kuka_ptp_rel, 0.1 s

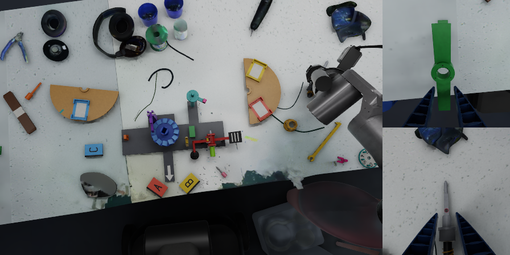R joints -46 -62 64 -62 -40 41 -12, 491 -502 52, 45 -36 -82, -62 -78 0, 31. L joints -44 91 -73 -71 -69 -57 -72, 275 559 121, -2 0 -100, -5 -100 0, 33. Camera 241 -57 859, 17 -2 -99, -11 -99 0

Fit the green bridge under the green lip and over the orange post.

R: GRIP(30.3)
L: PTP_REL {A1 0.10, A2 -0.27, A3 -0.06, A4 0.19, A5 -0.03, A6 0.23, A7 0.02}
L: GRIP(33.1)
